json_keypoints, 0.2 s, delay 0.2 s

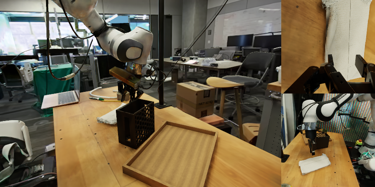R 556 316 80, -19 29 -94, -51 79 34, 43. Camera 332 -384 353, 38 87 -30, 91 -41 -5
{"arm": {"points": [578.4, 280.7, 192.3, 572.4, 290.7, 68.7, 540.0, 340.6, 90.6]}}

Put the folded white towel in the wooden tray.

{"arm": {"points": [577.9, 314.3, 231.4, 567.6, 312.3, 107.7, 553.2, 372.1, 124.3]}}
